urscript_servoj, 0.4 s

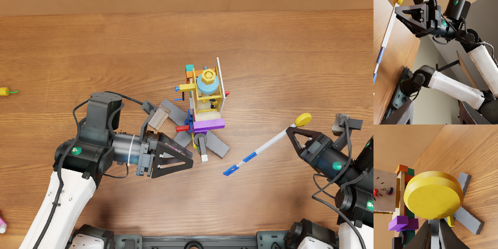R joints -24 40 35 -36 -53 32, 240 -209 235, 74 54 -39, -4 -55 -84, 8. L joints -14 64 49 -36 82 -7, 169 32 298, -17 -98 -11, -53 0 85, 42. Camera 21 36 913, 34 -1 -94, -2 -100 0
servoj([-0.4181, 0.7045, 0.6112, -0.6369, -0.9177, 0.5671]) # right
rq_move(233) # right
servoj([-0.2520, 1.1202, 0.8535, -0.6362, 1.4356, -0.1204]) # left
rq_move(144) # left

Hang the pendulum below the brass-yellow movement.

servoj([-0.2275, 0.5766, 0.4769, -0.3613, -1.0157, 0.8615]) # right
rq_move(255) # right
servoj([-0.2674, 1.1237, 0.8547, -0.6575, 1.4242, -0.1068]) # left
rq_move(147) # left
